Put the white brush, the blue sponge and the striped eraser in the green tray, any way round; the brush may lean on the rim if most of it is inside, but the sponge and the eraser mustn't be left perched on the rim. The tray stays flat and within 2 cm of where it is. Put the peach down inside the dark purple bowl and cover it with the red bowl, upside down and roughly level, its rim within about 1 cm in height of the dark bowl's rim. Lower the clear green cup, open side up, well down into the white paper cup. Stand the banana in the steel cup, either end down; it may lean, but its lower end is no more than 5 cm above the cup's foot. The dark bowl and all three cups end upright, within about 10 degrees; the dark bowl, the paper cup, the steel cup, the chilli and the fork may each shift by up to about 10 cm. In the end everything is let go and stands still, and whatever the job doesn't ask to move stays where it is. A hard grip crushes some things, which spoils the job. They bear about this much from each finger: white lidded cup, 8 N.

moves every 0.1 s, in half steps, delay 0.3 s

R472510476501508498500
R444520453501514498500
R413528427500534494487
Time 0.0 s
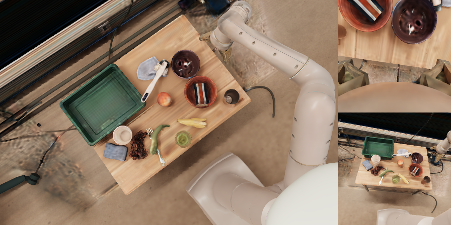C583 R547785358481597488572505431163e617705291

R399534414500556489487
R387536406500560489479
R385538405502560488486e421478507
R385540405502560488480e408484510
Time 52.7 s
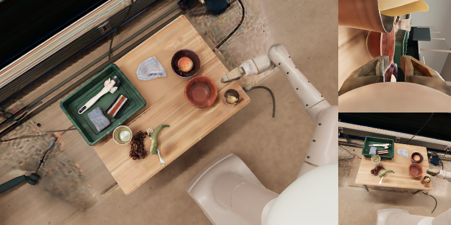C583 R565807329414521454520598508038e660756277

R490554499
R482550496
R475532491
R472518488
R471506486
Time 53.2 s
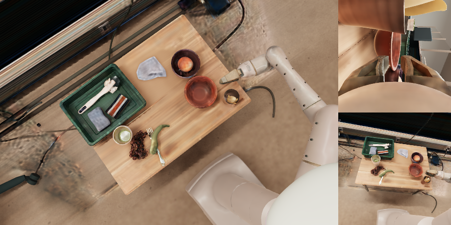C583 R564815328414521454519598508038e659759278

R470502488
R482500492499500502461
R492500497499500502461
R498500499500500500475
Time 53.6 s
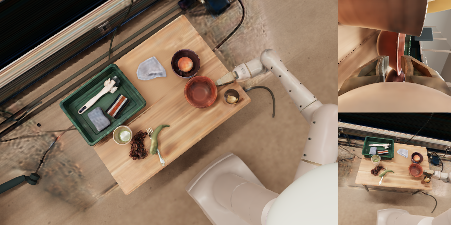C583 R559818326414521454519598508038e658761279

R497500501500500500495
R499500502500500500495
R499500502500500500495
hold
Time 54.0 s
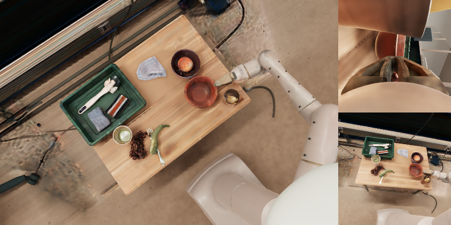C583 R558818326413520454519598507005e658761279

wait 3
R500474494
R501448490
R501420498481506493495
R499410508463512485495
R495424515450514480495
R495440520442516478495
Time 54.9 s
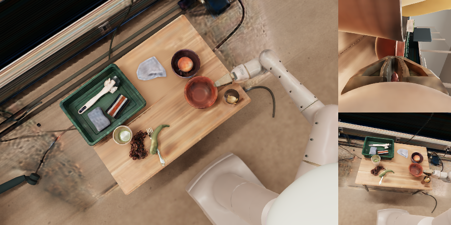C583 R557810324413519454521598500005e659756278

R490452524438516476495
R485452524438514478495
R484454528438512478495
R483456530436512478495
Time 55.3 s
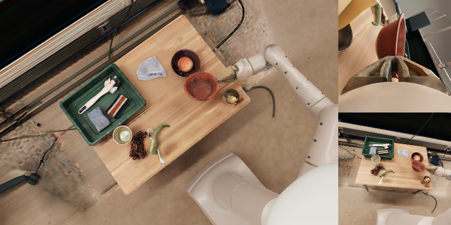C583 R556797329411513457533584457005e658747279

R482458532437512480495
R480460533437512480495e474486521
R481464536435510480495
R481464536436508482495
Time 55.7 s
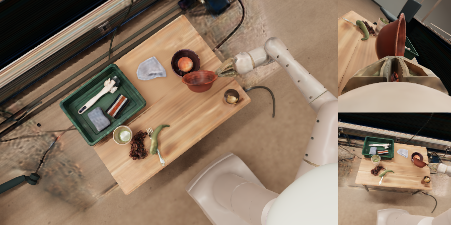C583 R553789336408507461538547420005e654742283

R479466535436508482495
R477466536434508481495
R476470538434506481495
R475472540434506483495
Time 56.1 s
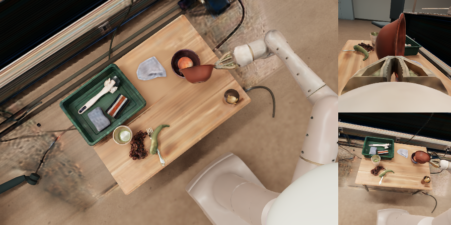C583 R551784343406503465534498406005e648739287

R474480539436504484495
R475486542434504483495
R474504539434504483495
R474520538433502485495
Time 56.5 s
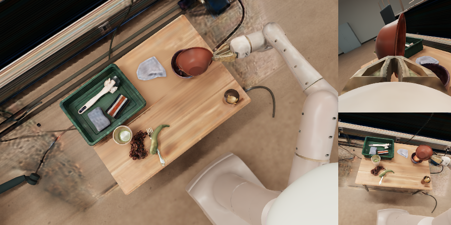C583 R547779352405499470526449418005e641739292

R480538527431502485495
R483550517431500485495
R490558511431500485495
R491564507431500486495
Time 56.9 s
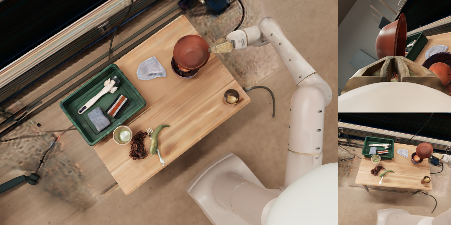C583 R544782359404496474516413454005e633743297

R494574504450500491495
R496580501470500494495
R496552499484500497495
R499520497
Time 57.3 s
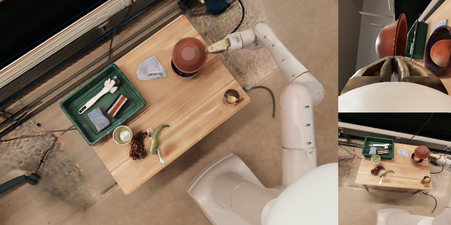C583 R543795360403494477507400497005e629750300

hold
hold
hold
R494518498
